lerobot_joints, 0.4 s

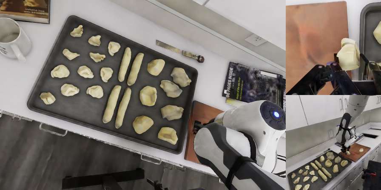R joints 3 17 -29 -137 -4 150 1, 421 -248 93, -12 -14 -98, 40 90 -17, 39. Camera 449 200 724, 19 -32 -93, -7 -95 32
{"j1.pos": 3.1, "j2.pos": 17.1, "j3.pos": -29.4, "j4.pos": -137.4, "j5.pos": -3.9, "j6.pos": 149.5, "j7.pos": 0.7, "grip.pos": 45}

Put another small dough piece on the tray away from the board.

{"j1.pos": 4.1, "j2.pos": 16.2, "j3.pos": -30.6, "j4.pos": -137.3, "j5.pos": -5.3, "j6.pos": 147.7, "j7.pos": 1.5, "grip.pos": 0}
